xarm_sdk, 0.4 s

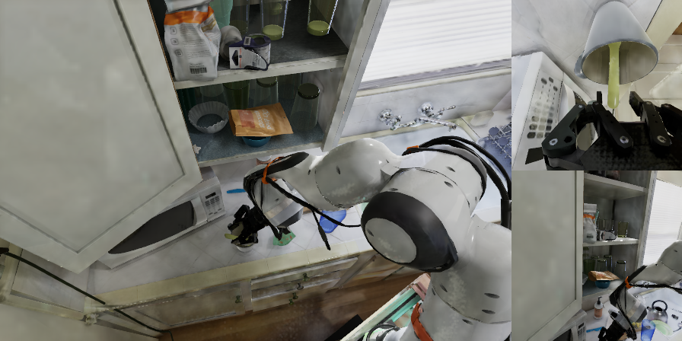R 526 195 130, 20 66 -72, -95 30 0, 48. Camera 171 317 1046, 49 -30 -82, -52 -86 0
arm.set_servo_cartesian([526.0, 194.9, 130.2, 179.7, 44.0, -107.5])
arm.set_gripper_position(466)

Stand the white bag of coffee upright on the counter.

arm.set_servo_cartesian([519.3, 176.0, 158.6, 179.5, 44.0, -107.6])
arm.set_gripper_position(464)
